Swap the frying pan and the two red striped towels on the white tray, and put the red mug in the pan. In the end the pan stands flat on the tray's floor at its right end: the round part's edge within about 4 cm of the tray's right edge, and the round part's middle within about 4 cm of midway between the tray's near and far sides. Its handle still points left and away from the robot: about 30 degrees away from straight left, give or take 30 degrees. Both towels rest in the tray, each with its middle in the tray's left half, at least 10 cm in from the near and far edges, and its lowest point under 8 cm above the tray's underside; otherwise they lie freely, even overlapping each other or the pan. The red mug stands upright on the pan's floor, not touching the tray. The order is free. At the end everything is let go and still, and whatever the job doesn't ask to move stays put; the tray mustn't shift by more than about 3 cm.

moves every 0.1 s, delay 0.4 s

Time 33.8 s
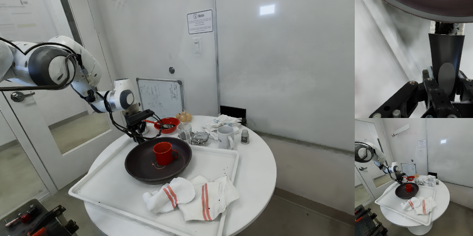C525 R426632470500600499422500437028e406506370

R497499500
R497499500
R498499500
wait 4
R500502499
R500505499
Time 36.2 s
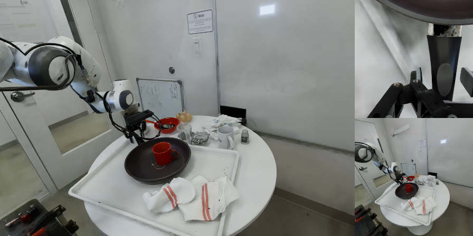C525 R425633469500600499422499437058e406506371

R500483503
R500467502
R502445497
R503427490
R508436471
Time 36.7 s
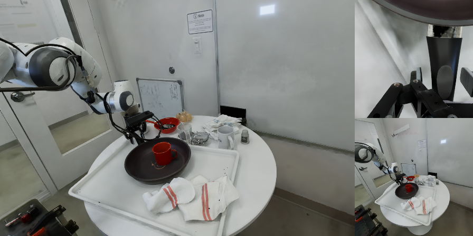C525 R425634470500600499422499438058e406505370

R512451453496499501500
R515469439495499502500
R510484445495498502500
R509490446497497502500
R508492448499496502500
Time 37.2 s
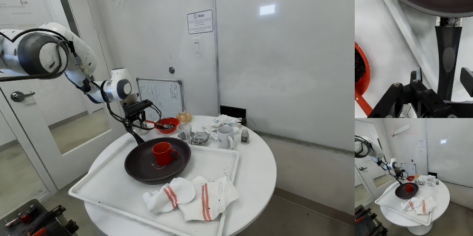C525 R429616472502600503421504439058e406496367

R510492445499496502500
R508491453499496502500
R509490451500496502500
R509489451500496502500
R511489446500496502500
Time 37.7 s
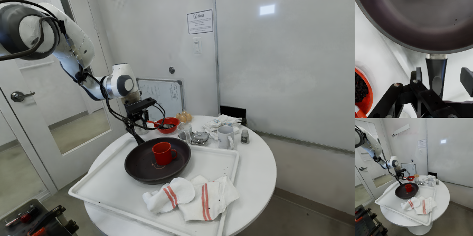C525 R436614456502600499420501441058e409485360

R507489454500496502500
R507489453500496501500
R507489452500496501500
R509490448500496501500
R506491456500496501500
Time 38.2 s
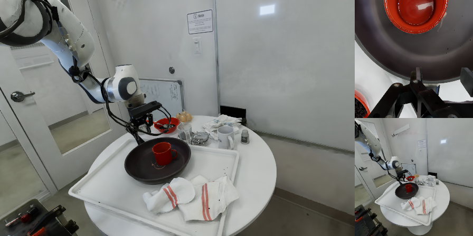C525 R444613442501600499419500441058e412478353

R508490454500496501500
R509490453500496501500
R511490449500496501500
R508491456500496501500
R509491455501496501500
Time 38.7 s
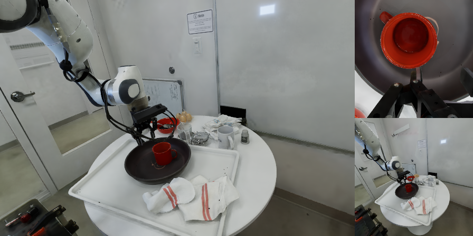C525 R449612430501600499419500441058e414473347

R509491454501496501500
R511491450500496501500
R507491457500496501500
R508491456500496500500
R508491455500496500500
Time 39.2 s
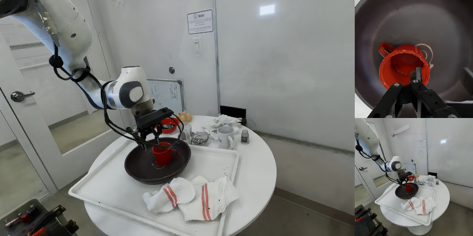C525 R457612416501600499419500442058e415469340

R510491451500496500500
R506492458500496501500
R507492457500496501500
R507492457501496500500
R507492458501496500500
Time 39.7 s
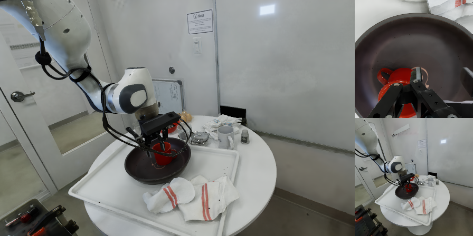C525 R464611402501600499418500442058e417465334

R506492460500496500500
R501492470500496501500
R499492475500495501500
R497493479500495500500
R497494479500495500500
